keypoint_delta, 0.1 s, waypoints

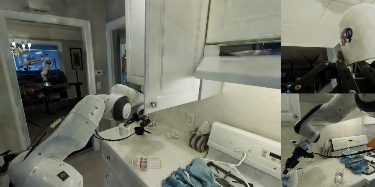R -122 558 1075, -70 67 25, -45 -14 -88, 10. Camera 698, 0 26 97, 100 0 0

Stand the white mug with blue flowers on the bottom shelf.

R500501503498499493507503511
